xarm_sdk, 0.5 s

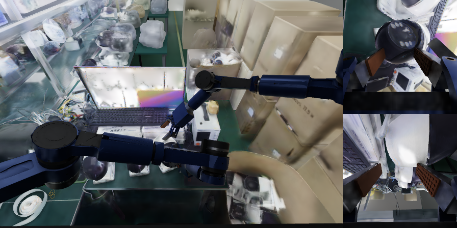R 512 29 194, -8 61 -79, -99 -15 -1, 65. L 408 -22 162, 63 27 -73, 67 28 69, 57. Base. Camera 22 -2 803, 71 -1 -70, -1 -100 0
right.set_servo_cartesian([511.5, 29.0, 193.5, -179.1, 38.1, -81.0])
right.set_gripper_position(729)
left.set_servo_cartesian([407.7, -21.8, 162.0, 136.6, 0.0, 112.8])
left.set_gripper_position(640)
base.move(0.0, 0.0, 0.0)

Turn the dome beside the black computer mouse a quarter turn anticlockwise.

right.set_servo_cartesian([511.4, 29.0, 193.6, -179.2, 38.1, -81.0])
right.set_gripper_position(716)
left.set_servo_cartesian([403.4, -14.4, 160.9, 136.4, 6.2, 119.4])
left.set_gripper_position(605)
base.move(0.0, 0.0, -0.2)
